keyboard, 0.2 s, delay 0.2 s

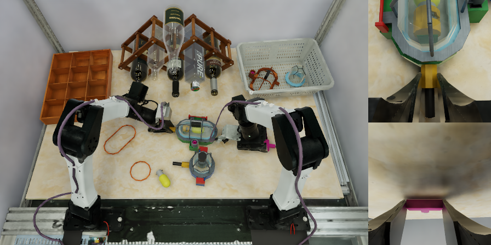R 262 945 422, 29 96 -4, 14 0 99, 46. L -87 936 494, 87 48 -12, -16 5 -99, 20. Camera 957, -3 87 48, 100 4 0

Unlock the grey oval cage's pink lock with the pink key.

R> d1 r1 x46 L> x20
